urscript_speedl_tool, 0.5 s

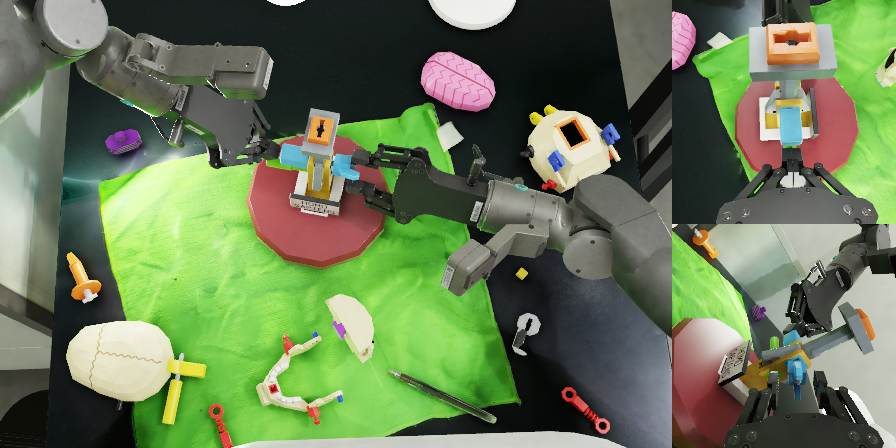R 27 795 314, -96 1 28, 14 -86 49, 34. L -71 796 339, 69 71 -16, -23 0 -97, 0. Camera 891, 0 95 31, 100 0 0

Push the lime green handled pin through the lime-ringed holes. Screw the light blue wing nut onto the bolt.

speedl(in_tool([-0.002, -0.001, 0.016, 0.00, 0.06, -0.06]), a=5) # right
rq_move(135) # right
speedl(in_tool([0.000, 0.000, 0.000, 0.00, 0.00, 0.00]), a=5) # left
rq_move(255) # left
